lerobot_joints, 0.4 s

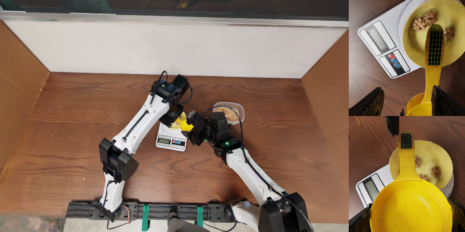R joints 19 79 46 -9 -25 -21, 339 -62 160, 50 61 -61, 77 -64 0, 65. L joints -33 122 127 -88 0 -85, 358 18 195, 9 -6 -99, 79 -60 11, 42. Camera 26 12 890, 45 -1 -89, 2 -100 2
{"right_j1.pos": 18.5, "right_j2.pos": 79.0, "right_j3.pos": 46.4, "right_j4.pos": -8.6, "right_j5.pos": -24.8, "right_j6.pos": -21.1, "right_grip.pos": 68, "left_j1.pos": -33.0, "left_j2.pos": 122.2, "left_j3.pos": 126.6, "left_j4.pos": -88.2, "left_j5.pos": 0.4, "left_j6.pos": -85.4, "left_grip.pos": 44}

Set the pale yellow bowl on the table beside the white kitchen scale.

{"right_j1.pos": 9.2, "right_j2.pos": 88.1, "right_j3.pos": 53.0, "right_j4.pos": -5.2, "right_j5.pos": -29.1, "right_j6.pos": -23.8, "right_grip.pos": 63, "left_j1.pos": -28.0, "left_j2.pos": 114.2, "left_j3.pos": 106.5, "left_j4.pos": -72.1, "left_j5.pos": 2.9, "left_j6.pos": -74.1, "left_grip.pos": 39}
